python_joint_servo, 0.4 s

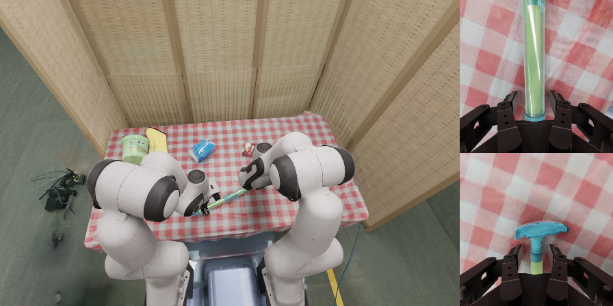R joints 8 14 3 -149 -1 163 32, 424 -168 26, 0 0 -100, -91 -42 0, 39. L joints 1 4 -24 -169 9 172 -12, 291 109 26, 0 0 -100, -91 -42 0, 46. Camera -159 10 1164, 57 -3 -82, -3 -100 2
right.servo_j([0.138, 0.248, 0.046, -2.609, -0.021, 2.852, 0.555])
right.gripper.move(0.039)
left.servo_j([0.015, 0.062, -0.422, -2.941, 0.162, 2.997, -0.212])
left.gripper.move(0.046)

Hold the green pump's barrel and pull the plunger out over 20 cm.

right.servo_j([0.143, 0.250, 0.040, -2.610, -0.028, 2.858, 0.561])
right.gripper.move(0.000)
left.servo_j([0.007, 0.063, -0.410, -2.939, 0.184, 2.998, -0.233])
left.gripper.move(0.000)
